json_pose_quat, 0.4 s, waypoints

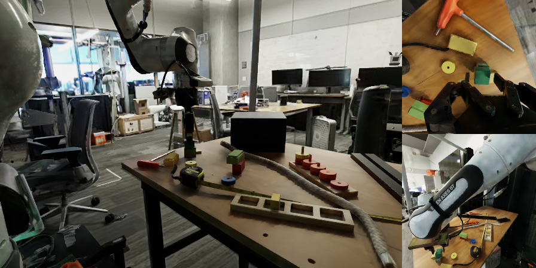R 550 338 65, -1 -1 -100, 55 83 -2, 52. Camera 61 -304 257, 63 75 -21, 76 -65 -3
{"arm": {"position": [0.550, 0.338, 0.065], "rotation": [0.004, -0.289, -0.957, 0.008], "gripper": 0.052}}

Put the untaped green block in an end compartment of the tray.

{"arm": {"position": [0.552, 0.339, 0.062], "rotation": [0.002, -0.287, -0.958, 0.002]}}
